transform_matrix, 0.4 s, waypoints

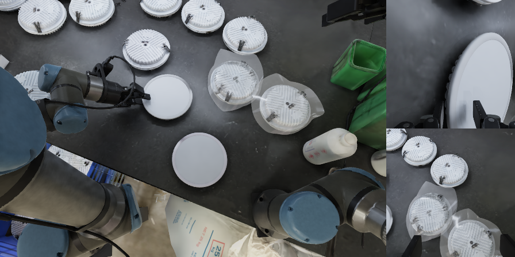R 377 -351 437, 50 3 -87, 4 -100 -2, 87. L 432 115 36, 13 -70 -70, 12 -69 71, 38. Camera 60 -9 757, 32 -6 -95, -8 -100 4
right matrix: 0.866 0.037 0.498 0.377 0.024 -0.999 0.032 -0.351 0.499 -0.015 -0.867 0.437; gripper: 0.087
left matrix: 0.984 0.122 0.130 0.432 0.178 -0.694 -0.698 0.115 0.005 0.710 -0.704 0.036; gripper: 0.038

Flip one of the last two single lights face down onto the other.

right gripper: 0.088
left matrix: 0.986 0.119 0.119 0.431 0.168 -0.694 -0.700 0.112 0.000 0.710 -0.704 0.034; gripper: 0.000
